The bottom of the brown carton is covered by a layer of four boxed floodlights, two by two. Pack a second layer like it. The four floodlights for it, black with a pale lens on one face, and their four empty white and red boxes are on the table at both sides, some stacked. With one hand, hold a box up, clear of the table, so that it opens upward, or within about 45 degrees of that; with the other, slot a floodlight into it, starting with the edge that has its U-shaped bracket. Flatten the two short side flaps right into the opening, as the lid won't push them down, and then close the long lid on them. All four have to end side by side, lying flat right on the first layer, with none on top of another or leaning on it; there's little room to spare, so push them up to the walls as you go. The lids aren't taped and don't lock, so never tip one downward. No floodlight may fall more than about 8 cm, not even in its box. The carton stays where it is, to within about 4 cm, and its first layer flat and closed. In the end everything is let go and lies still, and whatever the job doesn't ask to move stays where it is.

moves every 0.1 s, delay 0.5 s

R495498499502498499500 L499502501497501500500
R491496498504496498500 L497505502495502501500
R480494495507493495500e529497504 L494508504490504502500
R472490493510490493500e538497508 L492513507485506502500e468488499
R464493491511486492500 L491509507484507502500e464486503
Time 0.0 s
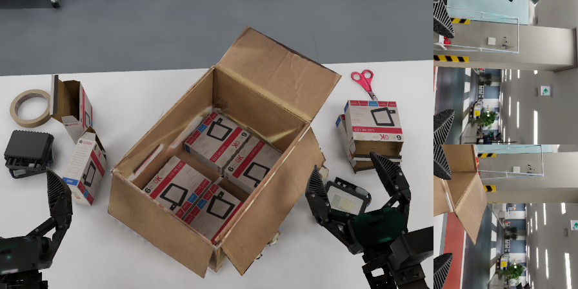C560 R550650336476497597597500524095e568646187 L424637325485477596599496514095e428647177

R465492491512486492500 L491511507483507503500
R466490492512487492500e528500521 L490510507483507503500
R467489493512488492500e530500525 L489508509484507503500
R464490492513487491500 L489507510484507503500
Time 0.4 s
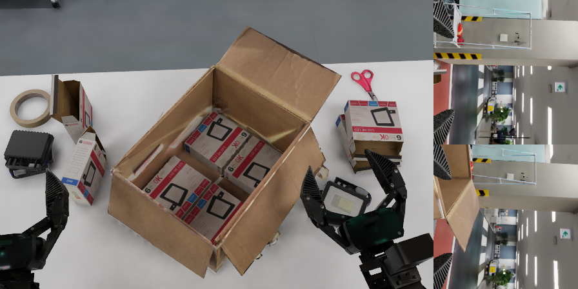C560 R544646334467488594594491532095e574646189 L422642328491492599600499509095e421645177

R465489492513487492500 L489508510483507503500
R466489492512487492500 L488507510484507503500
R468489493512488492500 L487508510485506503500
R481493496508493495500 L490504508491503502500
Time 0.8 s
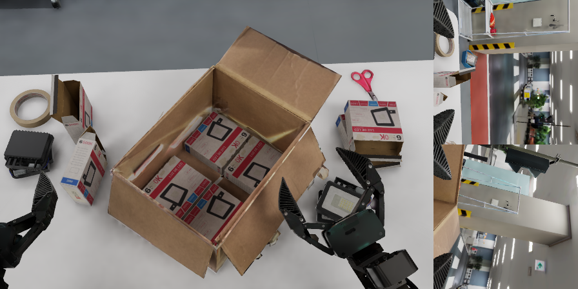C560 R530641330448476582585473546095e583646196 L418649330501520598600502498095e407639182

R484494497506494496500 L493502507492503502500
R481494495507492495500 L497509505490504501500
R481493496508493496500 L493504507492504502500
R487495497505495497500 L496505504493503501500
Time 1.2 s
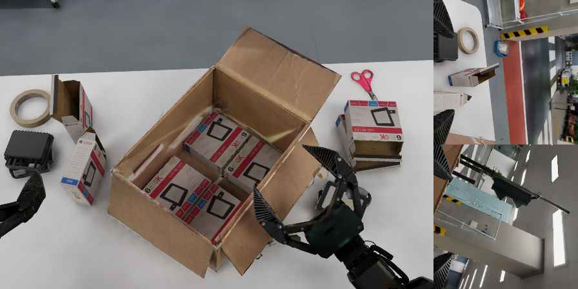C560 R516637325431468565571455553095e587647206 L414655333510545589599502487095e396635193

R489496497504496497500e504499512 L497504504494502501500
R490496498504496498500 L498504503495502500500
R491497498503496498500 L498502503496502500500
R492498498503497498500 L498503503496502500500
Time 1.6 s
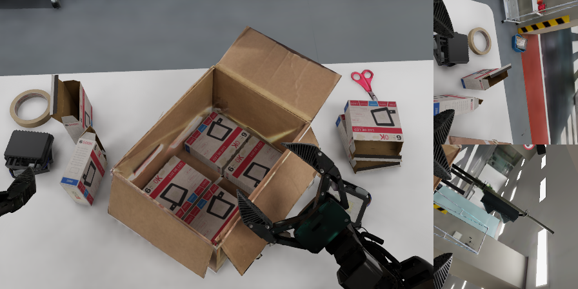C560 R509634324424466555564445554095e588648212 L412658335514555582598502482095e391631203

R493497498503497498500 L499503503496502500500
R493498498503497498500 L498503502496501501500
R496498499
R496500500 L500501501498501500500
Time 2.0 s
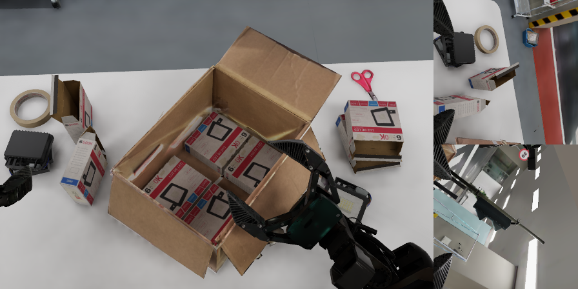C560 R505633322420466549559441555095e588648217 L410659336515562577598501480095e388628209

R496500499501499499500 L500502501
R497499499 L500501501
hold
hold
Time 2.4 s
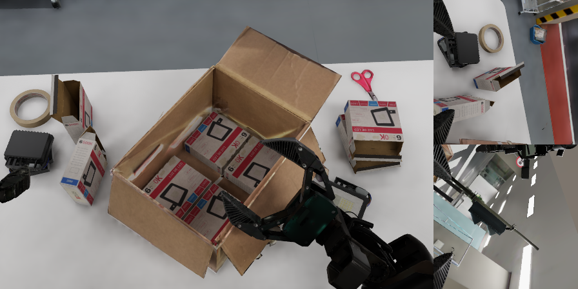C560 R503631322418466545556438554095e588648219 L410660337516565574597501478095e387626212

hold
R499500501497498500500 L497507504497499500500
R498500502495497500500 L494513509495498501500
R497500502492497500487 L491519516493497501500
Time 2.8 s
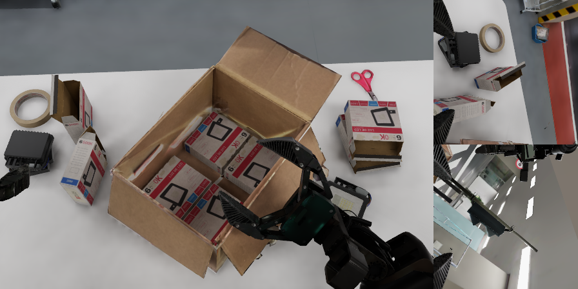C560 R502631321417466545555437554095e589648220 L410661337517566573597500477095e387626215

R496500502490496500487 L489524519492496502500
R496500501490495501489 L489525520491496502500
R496501502489495501485 L490526520491496501500e507491534
R496500503489495500490 L489525521491496501500e507488534
R496499502490495500493 L488527521491496502500
R497499501493497500500 L493517514494498501500
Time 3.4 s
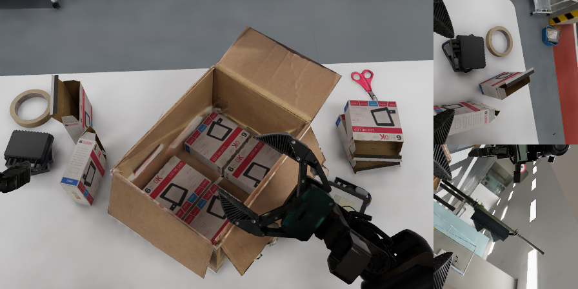C560 R501632323415471544552444564087e591647221 L405669342513574567598500481095e389625223

R497499502492496500490 L496517512495498501500
R497500503490495500490 L493519515495498502500
R497499503492496500492 L498519513496498500500
R497499501494497500500 L496513511497498500500
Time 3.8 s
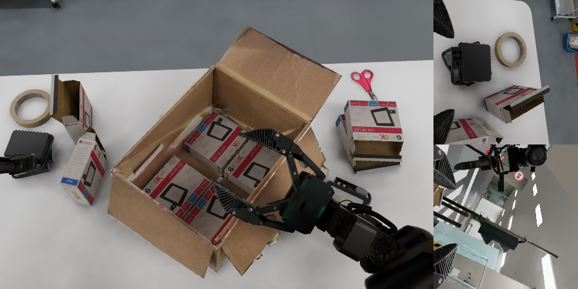C560 R499633324412478542548456576074e594645222 L400680350507582557599500487095e392622236

R497499502493497501489 L498512508
R497499502492497501490 L501509507
R498499502493497500492 L501509505
R498499501495497500500 L501507505
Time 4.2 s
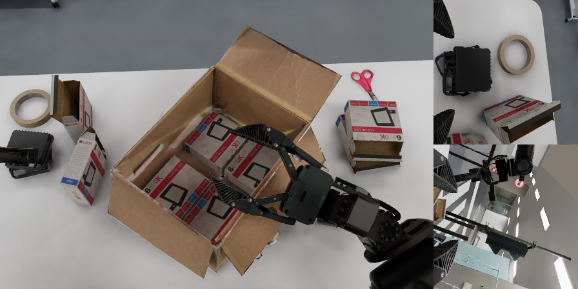C560 R498633325410484540543466583064e597644224 L398688355505586552600500490095e396620245

R499499502496497500500 L501506504
R499499501496498500500 L501505503
R498500503492497500491 L501504503
R496500504488495500491 L501503503
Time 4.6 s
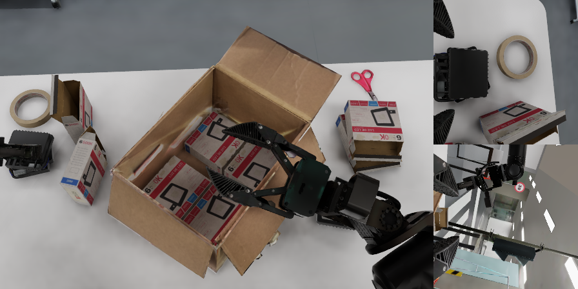C560 R497633326408488538540476589055e598643226 L397692358505586550600500491095e398619249

R497498503493496500494 L502501502
R499497501497498500500
hold
hold
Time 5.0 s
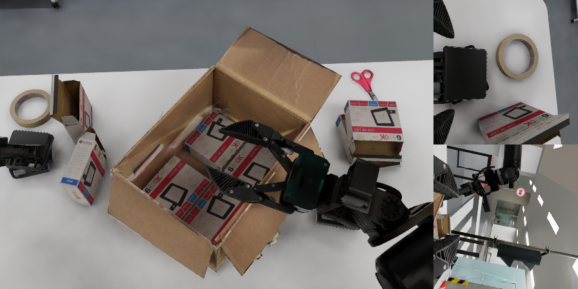C560 R496634327407491535536484592052e600642229 L397694359505586550600500491095e400619250

hold
hold
hold
hold
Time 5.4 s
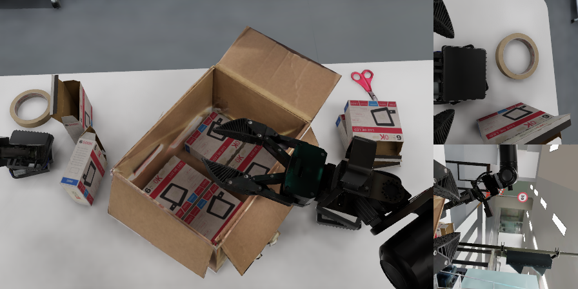C560 R495633327405494532532491594046e600641232 L397695359505586550600500491095e400619251

L500501501
L499503502
L500505503
L500506503500501500500
L500505503
L499505502
L500506503499501500500
